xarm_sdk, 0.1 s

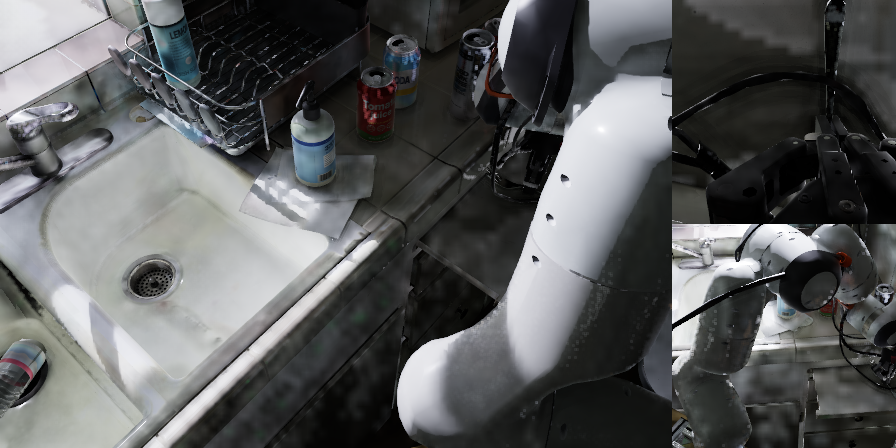R 481 -282 -89, 0 1 -100, -79 61 0, 4. Camera -151 209 711, 62 -12 -78, -22 -97 -3
arm.set_servo_cartesian([481.5, -281.6, -88.5, 179.7, 0.2, -127.5])
arm.set_gripper_position(41)

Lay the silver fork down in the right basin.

arm.set_servo_cartesian([477.1, -284.7, -85.4, 179.7, 0.1, -127.5])
arm.set_gripper_position(0)
